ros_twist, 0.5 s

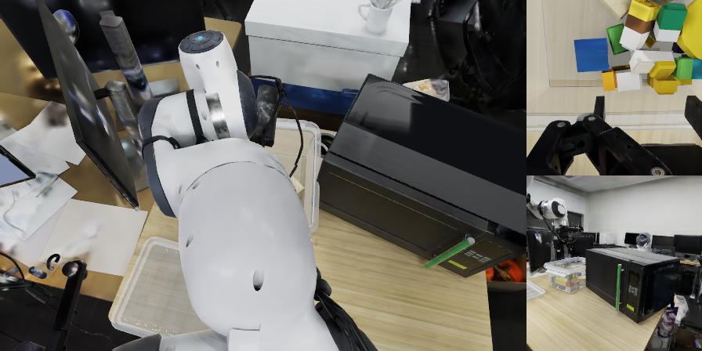R 633 179 198, 2 -12 -99, -99 -17 0, 75. Camera 244 18 889, 46 13 -88, 27 -96 0

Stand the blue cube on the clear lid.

twist: {linear: {x: 0.084, y: -0.016, z: -0.081}, angular: {x: -0.02, y: 0.02, z: 0.04}}
gripper: {position: 0.075}
